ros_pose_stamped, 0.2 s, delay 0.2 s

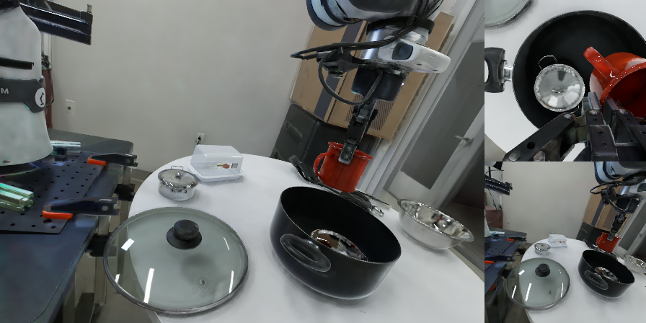R 610 -128 230, 1 -3 -100, 69 72 -2, 5. Camera 274 -510 335, 31 88 -35, 94 -22 27
pose: {position: {x: 0.6099, y: -0.1276, z: 0.2301}, orientation: {x: 0.371, y: 0.929, z: -0.012, w: 0.008}}
gripper: {position: 0.0046}

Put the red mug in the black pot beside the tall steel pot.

pose: {position: {x: 0.6105, y: -0.1255, z: 0.1027}, orientation: {x: 0.490, y: 0.872, z: 0.002, w: -0.003}}
gripper: {position: 0.0000}
